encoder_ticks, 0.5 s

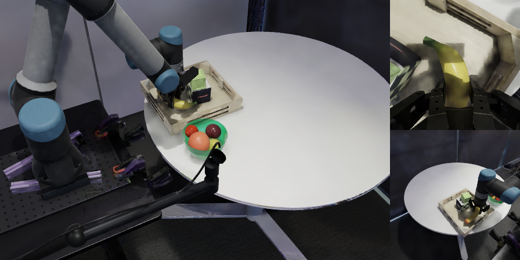R joints -178 -65 126 -150 -90 65, 464 155 54, 0 0 -100, -88 -47 0, 32. Camera -17 -952 1096, 32 63 -70, 89 -46 -1
28,1305,3480,336,1026,2782,32

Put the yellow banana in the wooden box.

31,1333,3483,304,1026,2786,43
